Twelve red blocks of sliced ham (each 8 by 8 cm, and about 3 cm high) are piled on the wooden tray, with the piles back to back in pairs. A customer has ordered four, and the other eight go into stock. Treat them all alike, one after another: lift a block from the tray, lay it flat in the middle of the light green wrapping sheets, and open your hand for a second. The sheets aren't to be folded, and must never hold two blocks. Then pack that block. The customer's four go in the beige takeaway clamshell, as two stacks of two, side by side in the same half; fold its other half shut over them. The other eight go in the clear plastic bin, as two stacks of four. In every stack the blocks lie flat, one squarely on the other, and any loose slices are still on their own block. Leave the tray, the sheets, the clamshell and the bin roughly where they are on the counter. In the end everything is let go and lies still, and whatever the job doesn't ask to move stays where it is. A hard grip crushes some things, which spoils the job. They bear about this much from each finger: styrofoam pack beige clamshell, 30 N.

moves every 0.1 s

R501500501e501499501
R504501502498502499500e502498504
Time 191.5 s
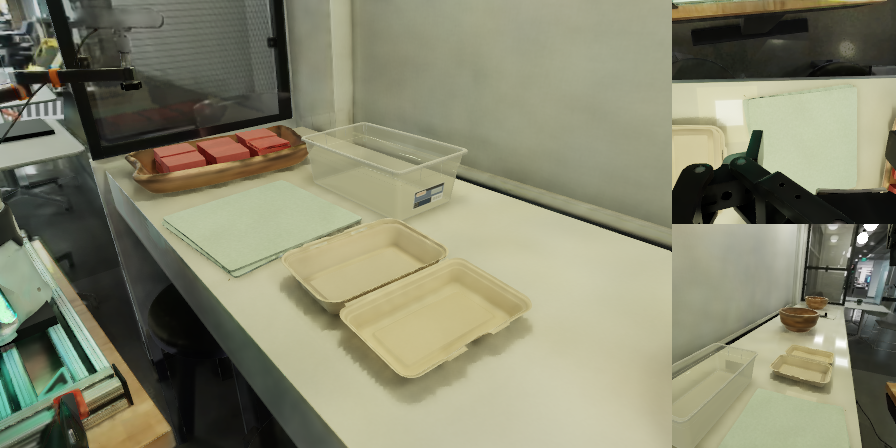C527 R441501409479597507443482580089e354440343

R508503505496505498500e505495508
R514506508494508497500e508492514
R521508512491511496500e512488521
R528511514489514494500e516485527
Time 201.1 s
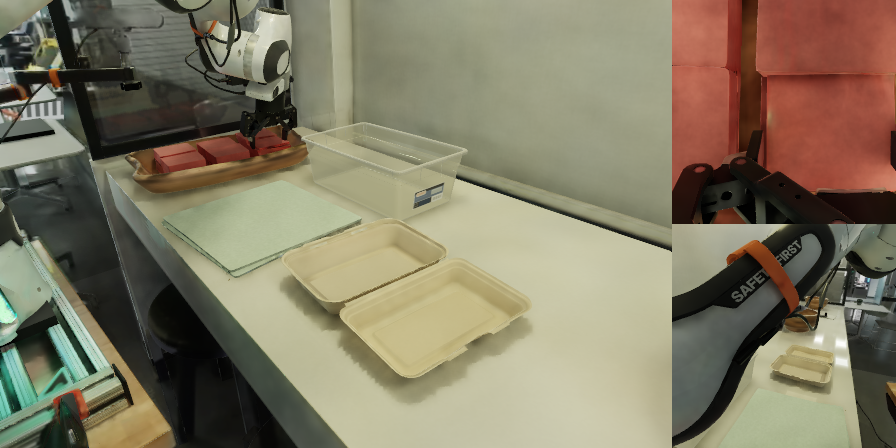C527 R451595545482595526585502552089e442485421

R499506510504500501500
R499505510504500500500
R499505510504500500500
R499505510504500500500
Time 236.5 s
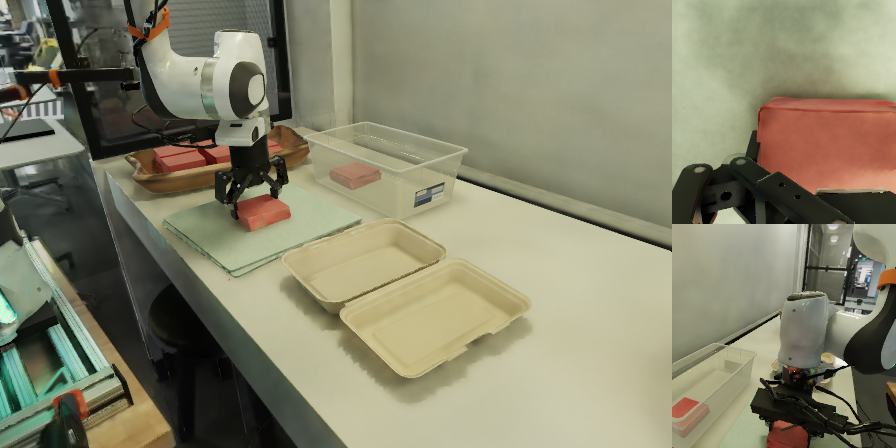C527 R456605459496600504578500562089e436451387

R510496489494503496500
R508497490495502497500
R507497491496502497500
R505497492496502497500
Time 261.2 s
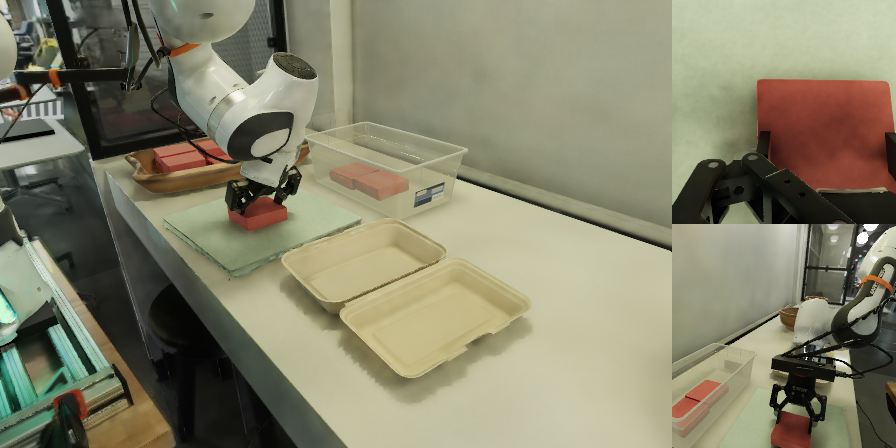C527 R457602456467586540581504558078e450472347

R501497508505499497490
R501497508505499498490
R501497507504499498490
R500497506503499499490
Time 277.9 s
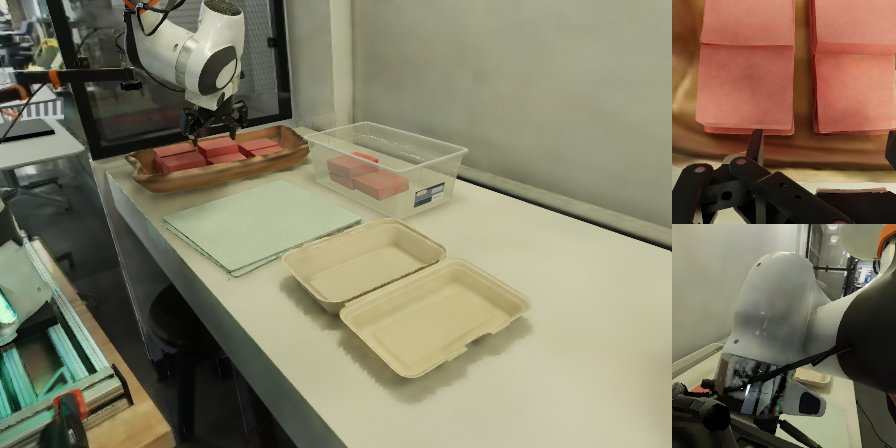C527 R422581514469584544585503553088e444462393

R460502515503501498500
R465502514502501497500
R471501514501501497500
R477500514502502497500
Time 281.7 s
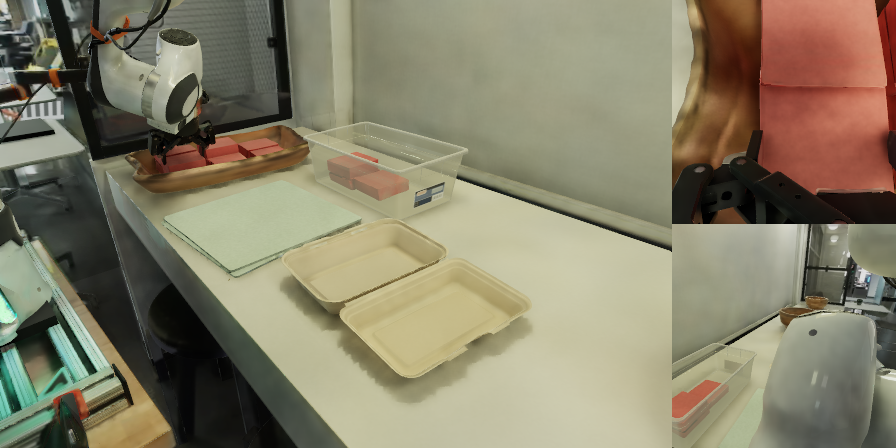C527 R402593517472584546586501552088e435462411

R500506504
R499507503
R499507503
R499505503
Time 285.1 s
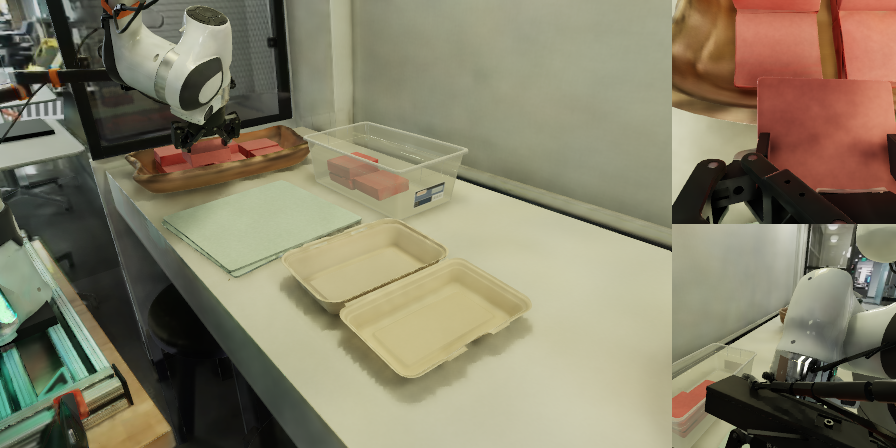C527 R424583497472584547586500551078e444458382

R526498458500495500490
R525498459500495500490
R525498460501495500490
R525498460501495500490
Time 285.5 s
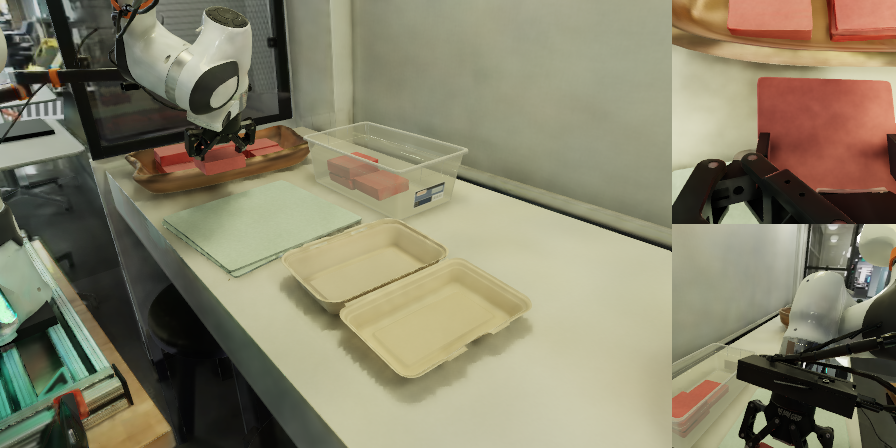C527 R434585486472584546585500552078e446459369

R525498460501495501490
R525498461501495501490
R525498462501495501490
R526498462501495500490
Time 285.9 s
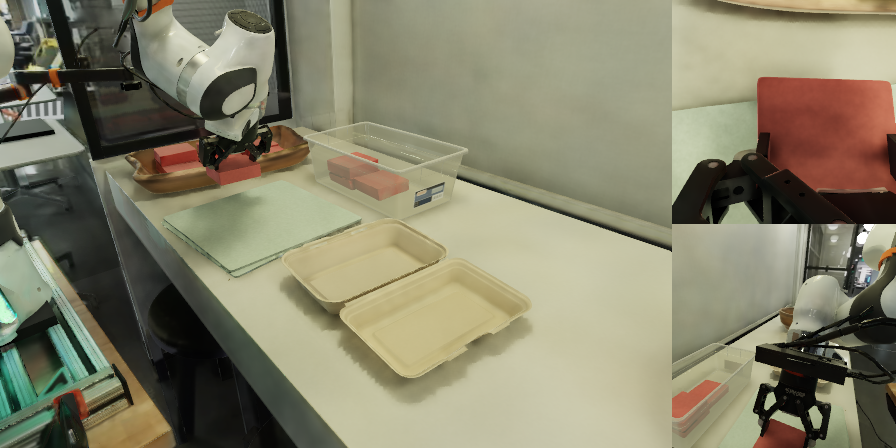C527 R444586474470584545584501554078e447462356

R526497463501495500490
R526502465501495500490
R527506466501495500490
R518505477501495500490
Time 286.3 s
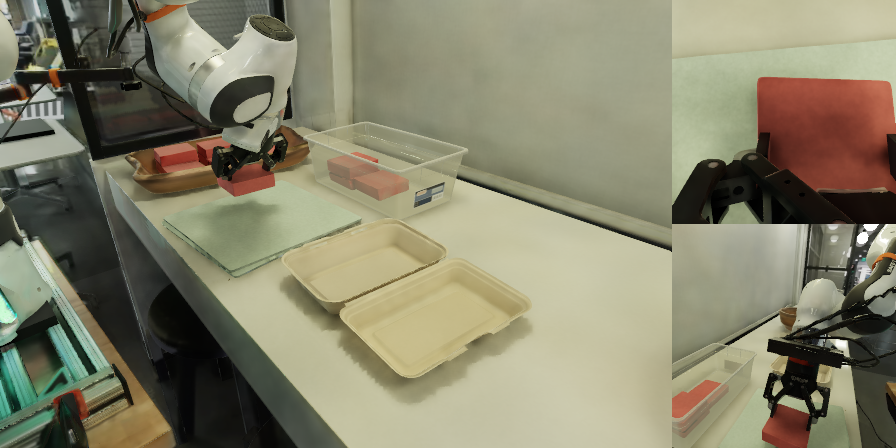C527 R452588464469584545583500556078e446465346

R515512482501496500490
R511517486500496500490
R510520486500496499490
R507514490499496499490
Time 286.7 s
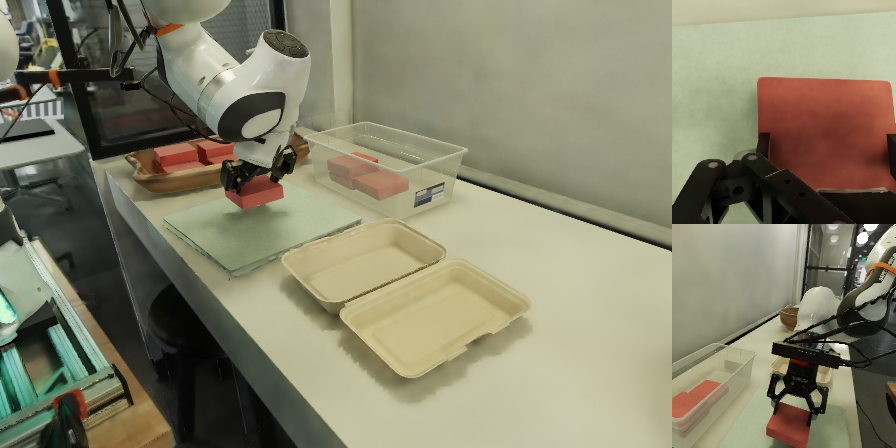C527 R456593460468583545582500557078e447469343

R504513494499497499490
R503512497499497499490
R503513497499497499490
R503512498499497499490
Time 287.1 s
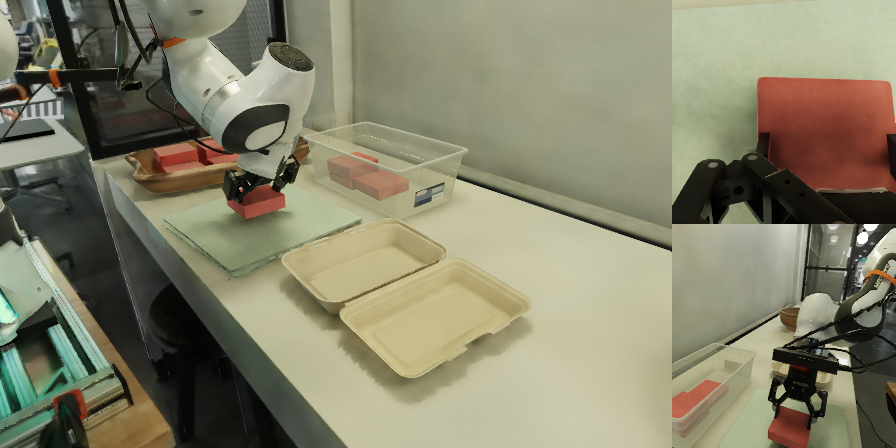C527 R456597458467583545582501558078e449472343

R504510498
R503509499
R503509499
R503509499
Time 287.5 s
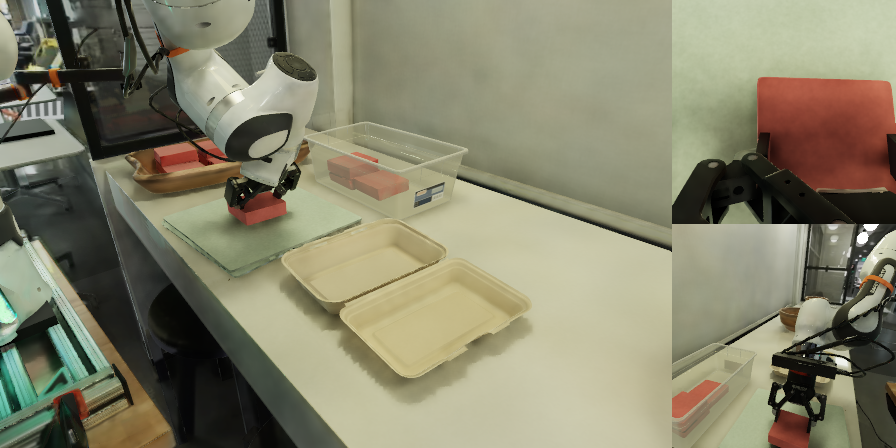C527 R456601458466583544581502558078e450474344

R503506500
R503503500
R503500500501499497490
R503499500501499497490
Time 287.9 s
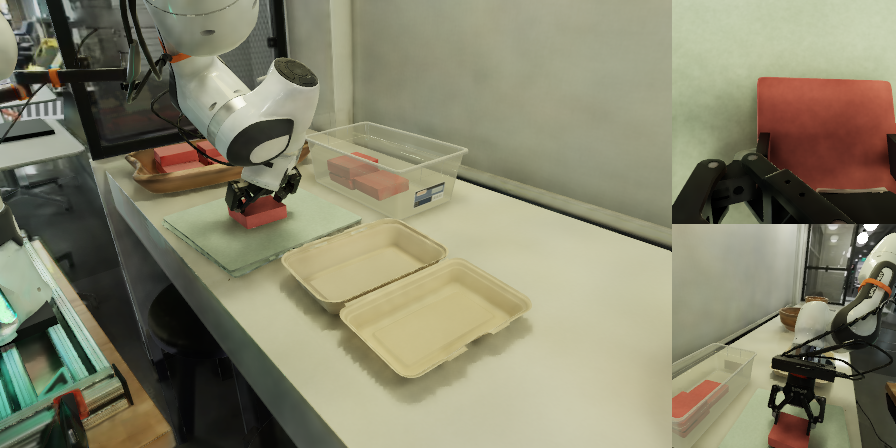C527 R456602458466583544581502558078e451475345

R503498500501499497490
R502498500
R501498500
R501498499
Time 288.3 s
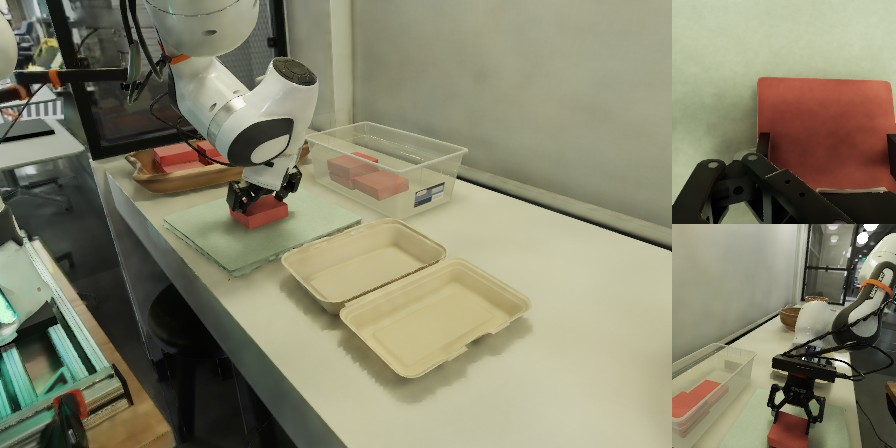C527 R457602458467584544580500560078e451475345

R500498499
R500498499
R500498499
R500499499
R499499499
R499499499
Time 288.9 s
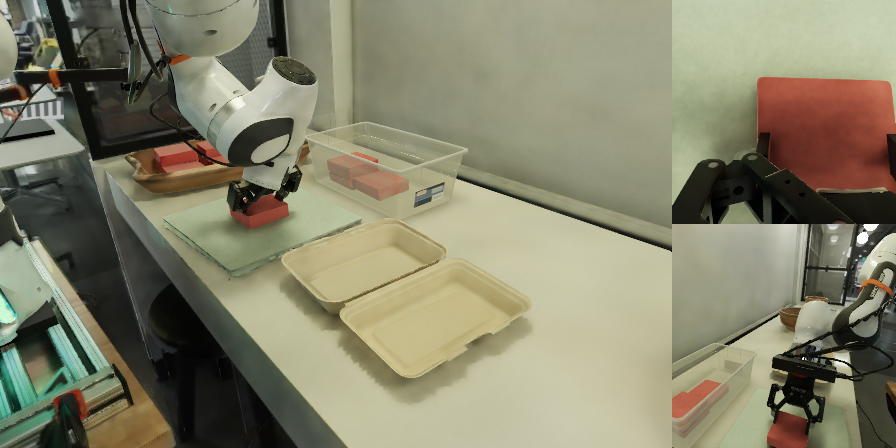C527 R457602458468584544580499560078e451475345

R499499499
R499499499
R499499499
R499499499
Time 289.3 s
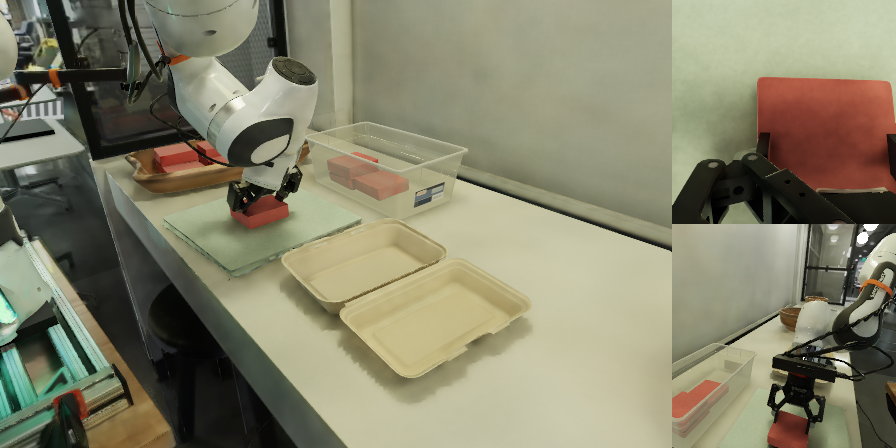C527 R457602458468584544581500559078e451475344

R499498500
hold
hold
hold
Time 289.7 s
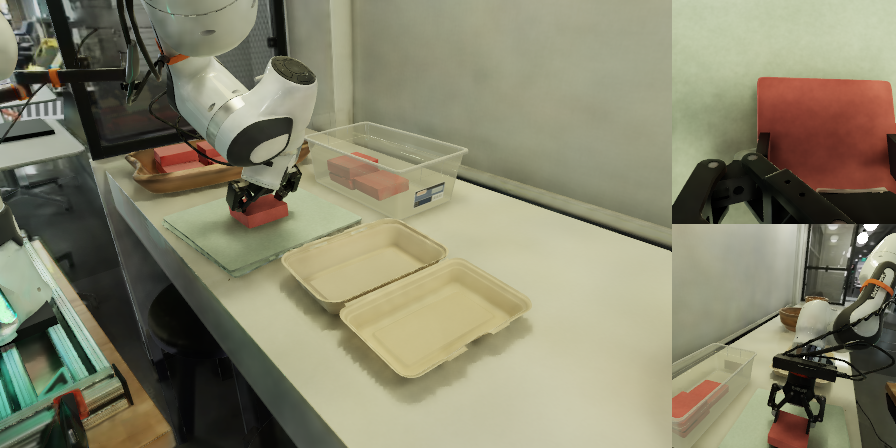C527 R457602458468584544581500559078e451475344

hold
hold
R500500499499500500514
R500500499499500500510
R500500499499500500510
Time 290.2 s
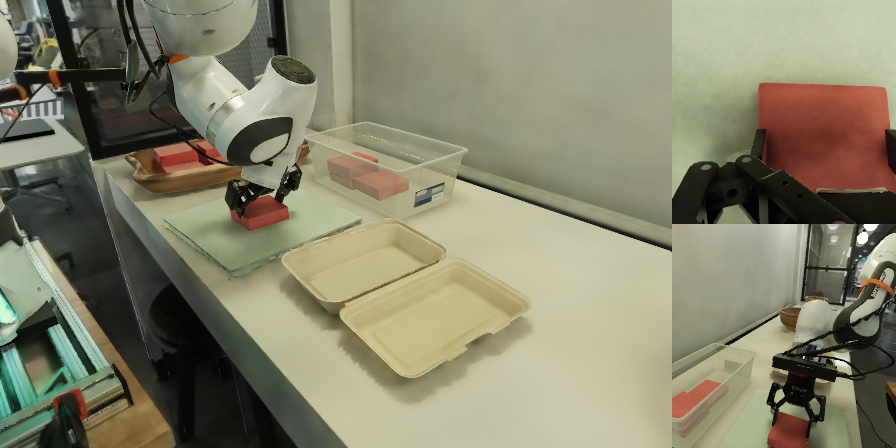C527 R457601458468584544581500559086e451475344

R500500499499499500505
R500502497496499498500
R500503497493499496500
R501504496488499492500
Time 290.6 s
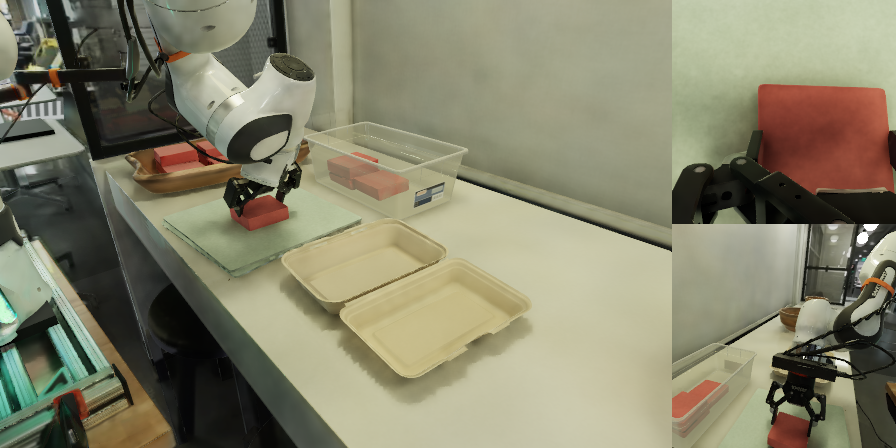C527 R457601458468584544581500559088e451474344

R501505497484499488500
R503506497480499486500
R505505496479499484500
R508504495479499483500
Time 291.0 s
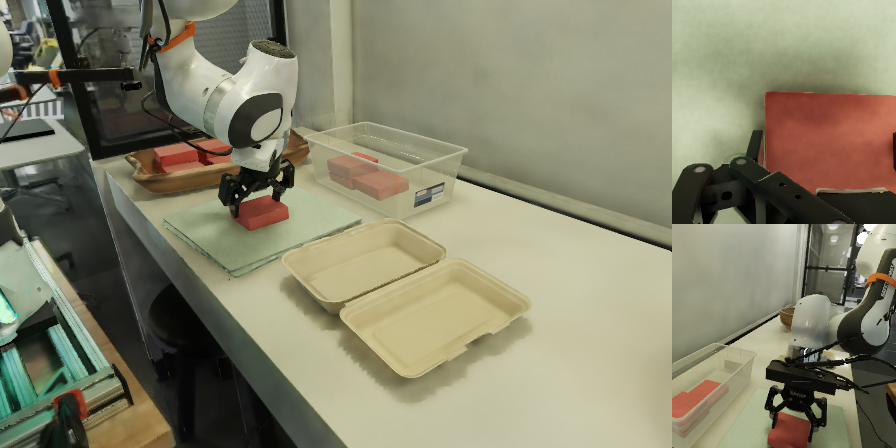C527 R455603459475592531580502559088e449465358

R510502494479499482500
R511502494480500482500
R511502494480500483500
R510502495483499485500
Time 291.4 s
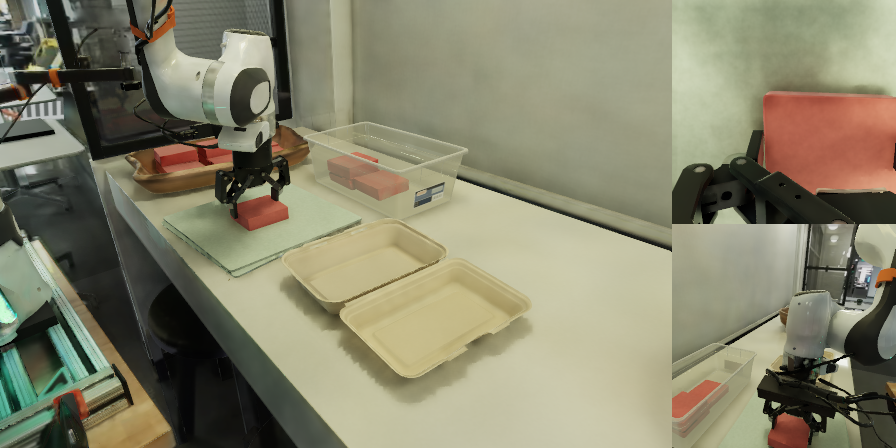C527 R455604458491599511581501559088e441454378

R510502495485499488500
R510501496489499492500
R510502496493499495500
R509502496495499497500
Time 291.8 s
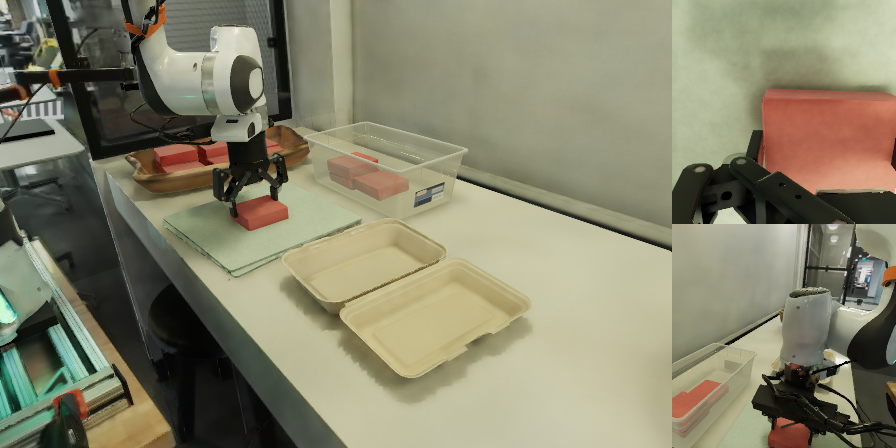C527 R456603458498600503581500559088e436451385

R509503496497499498500
R508503498497499498500
R507502499497499498500
R505502500497499498460
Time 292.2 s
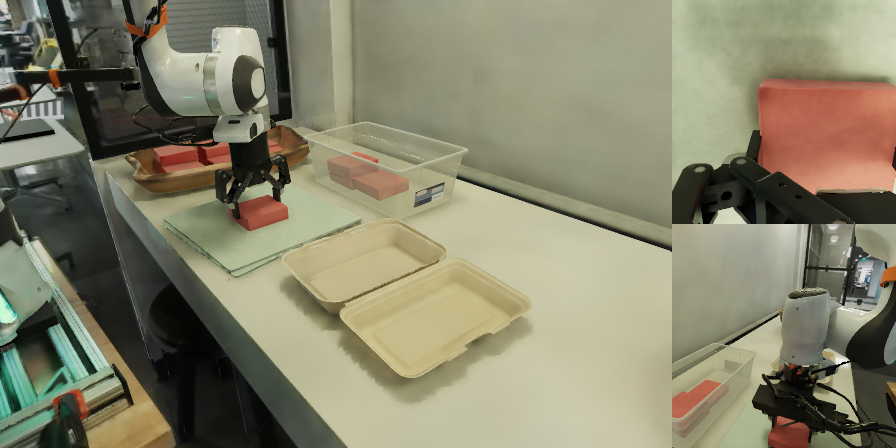C527 R457604457499600501581500559087e436451385

R503501501498500499460
R501501501499500500460
R500501500500500500460
R500501500500500500460
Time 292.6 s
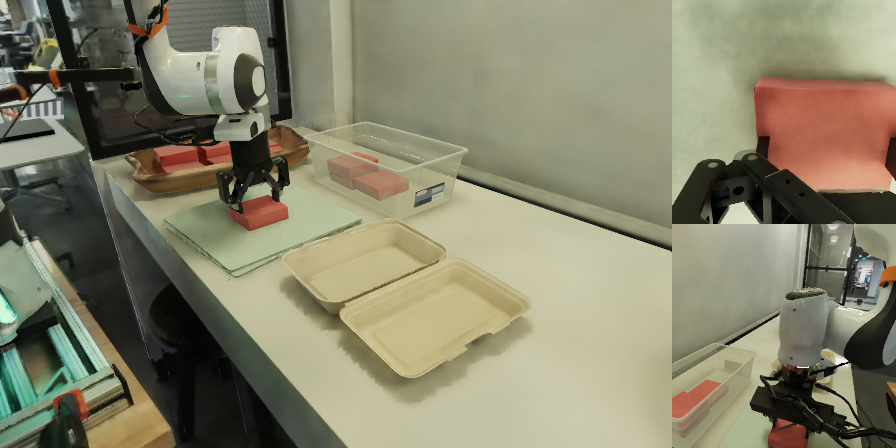C527 R458604457500600500580500560078e436450386

R500501500501500500460
R500490500
R500479500
R500465500
R499452499
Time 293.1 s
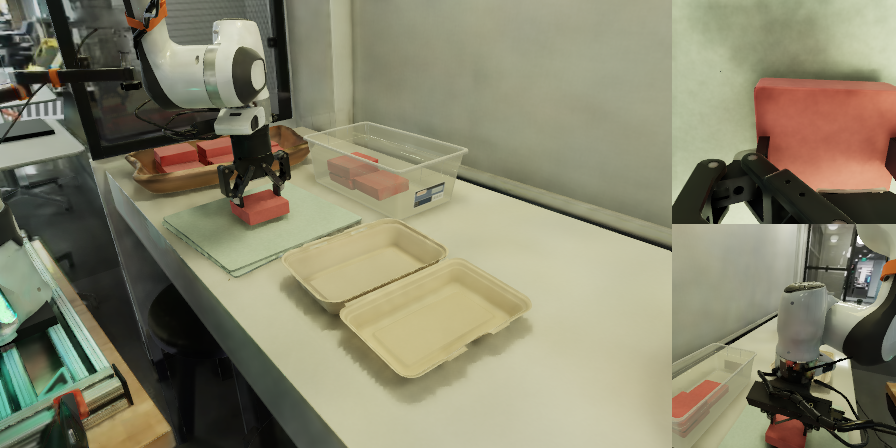C527 R459600459500600501581500559078e433448385

R499446495
R498445492
R503448492
R508452494
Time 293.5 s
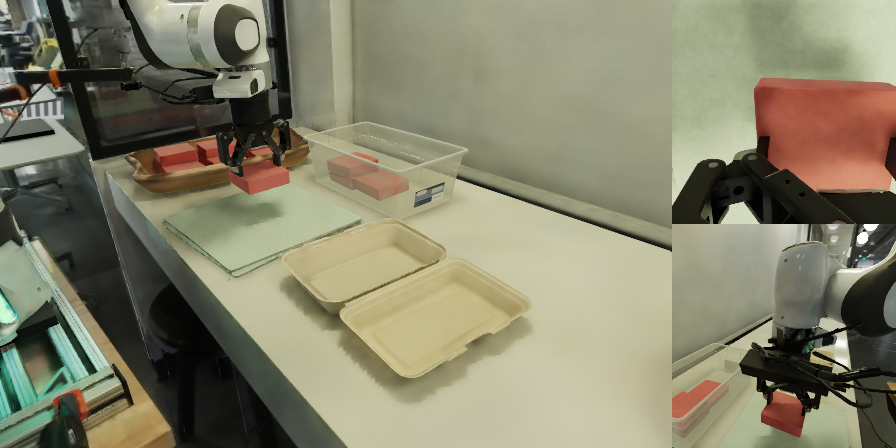C527 R460584460500600501581499558078e424441381

R518460499
R526467505
R534476513
R539484519
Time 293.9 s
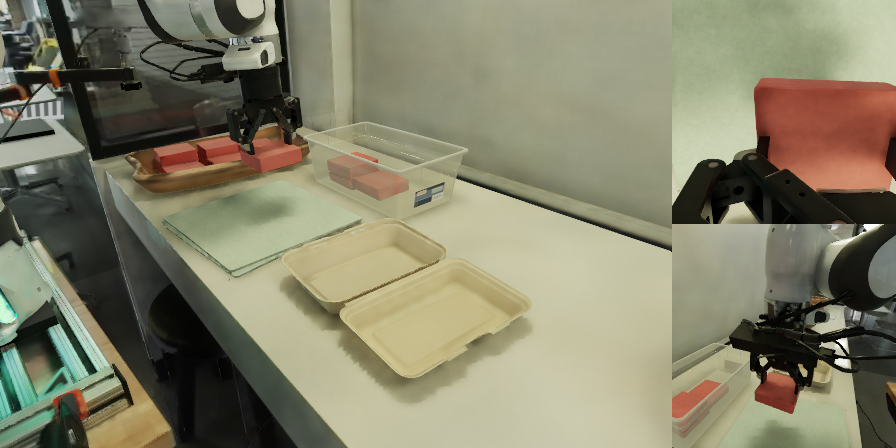C527 R468575461503600499581498558078e419438381

R540490523501499504490
R541497527501498504490
R542501529502498505490
R542503530502498504490
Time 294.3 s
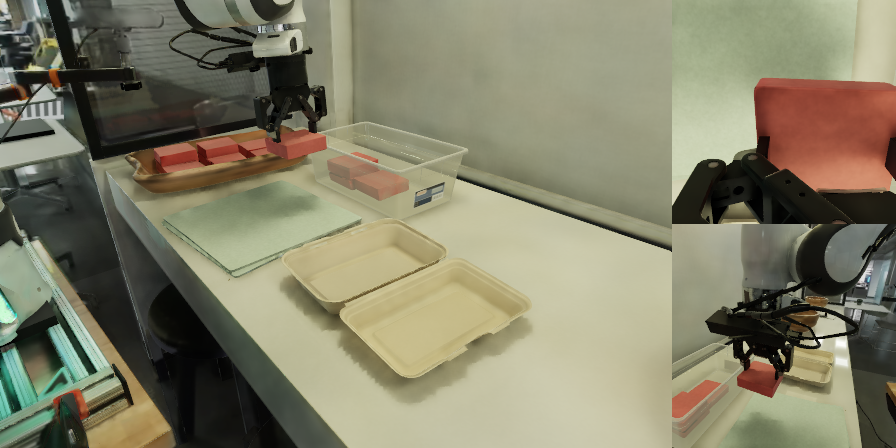C527 R479572466503600498581498558078e425442381

R543504530502498504490
R544503530502498504490
R543502530502498504490
R544502530502498504490
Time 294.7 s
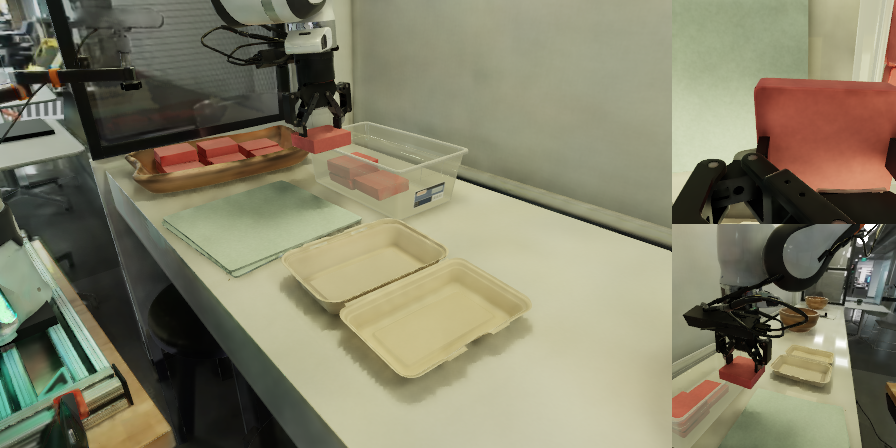C527 R493572474502600499582499558078e436450384

R546501530501497503490
R546501530501497503490
R546501530501497503490
R545502529502498503490
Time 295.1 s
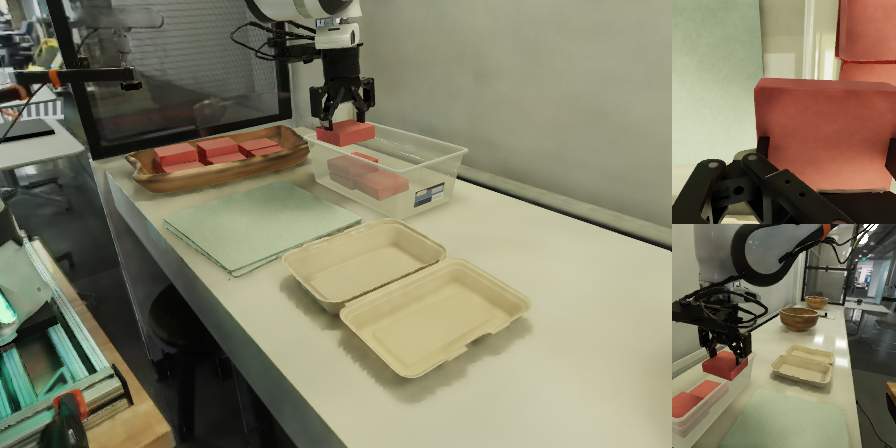C527 R505571481502600498581499558078e443459389

R542502526502498503490
R535503521502498503490
R530503517501498503490
R525503515501498503490
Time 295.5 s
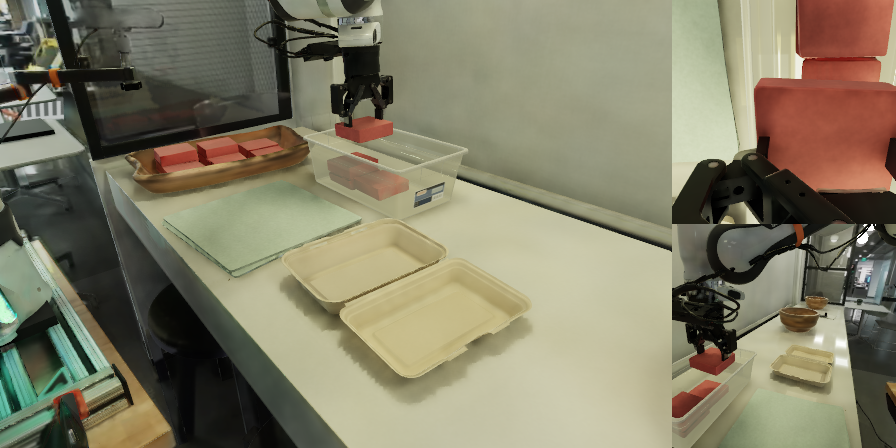C527 R513571486502600499582499558078e447466393

R522502513501498502490
R519501511501497502490
R516501508501497502490
R515502506501497502490
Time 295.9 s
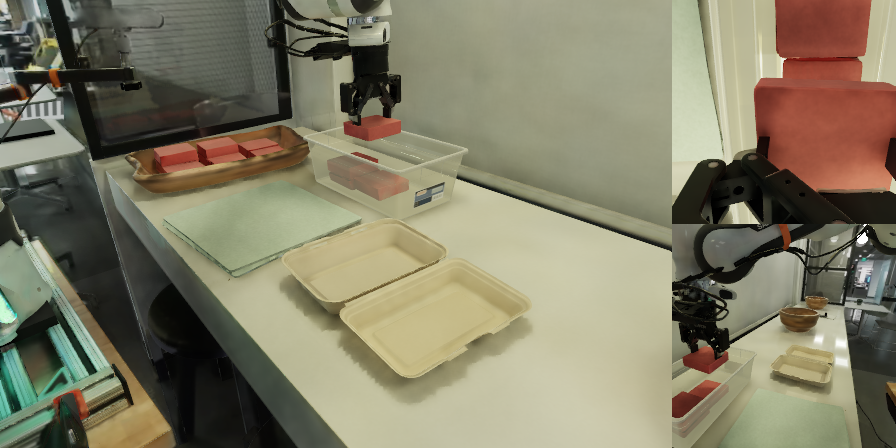C527 R518572489501600499581500558078e449471397

R514502505502498502490
R514503504502498502490
R513503504501498502490
R511502503501498502490
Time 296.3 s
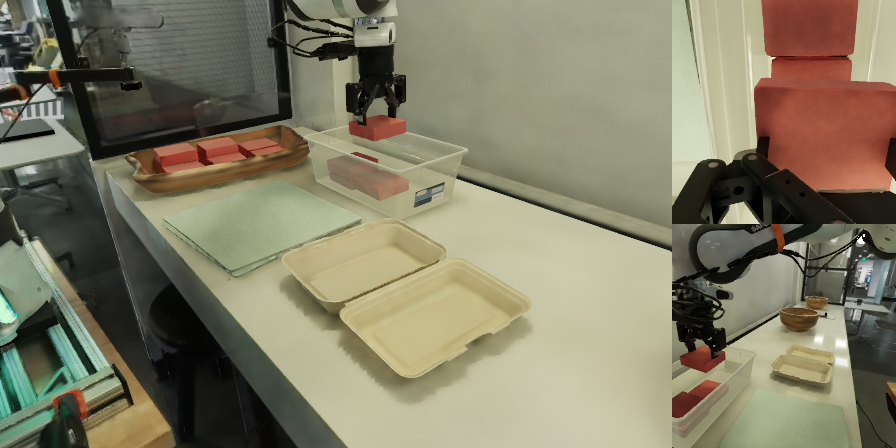C527 R521572491501600499582499558078e450473398

R508502502501498502490
R506501501501498502490
R505501499501497502490
R505501499501497502490
